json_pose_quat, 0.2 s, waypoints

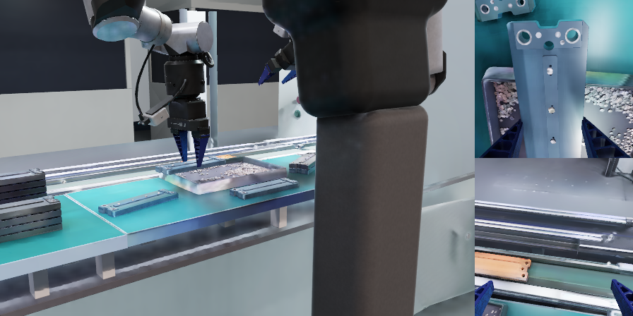R 436 -221 230, 81 12 -58, 15 -99 0, 103. L 334 122 60, -1 -1 -100, 100 6 -1, 53. Camera -598 707 298, 77 -60 -21, -61 -79 0
{"right": {"position": [0.436, -0.221, 0.230], "rotation": [0.034, -0.885, -0.069, -0.459], "gripper": 0.103}, "left": {"position": [0.334, 0.122, 0.060], "rotation": [0.000, 0.686, 0.727, -0.006], "gripper": 0.053}}

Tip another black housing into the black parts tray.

{"left": {"position": [0.354, 0.071, 0.061], "rotation": [0.006, 0.703, 0.711, 0.002], "gripper": 0.040}}
